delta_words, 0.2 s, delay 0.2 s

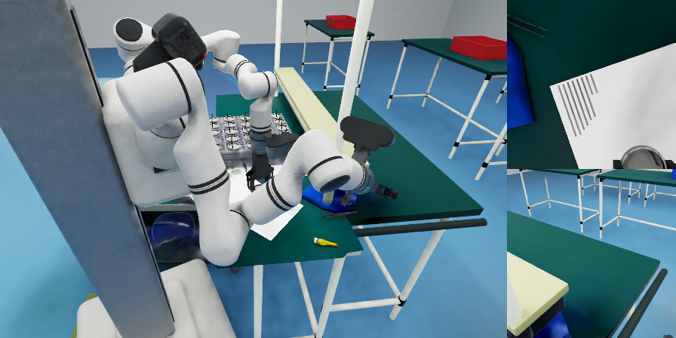R 294 425 525, 59 58 56, 69 0 -72, 62. L 20 557 694, 1 100 0, -84 1 -54, 47. Camera 629, 0 58 82, 100 0 0

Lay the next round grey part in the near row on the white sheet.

L right 11 down 28 near 25 cw 1 close 10
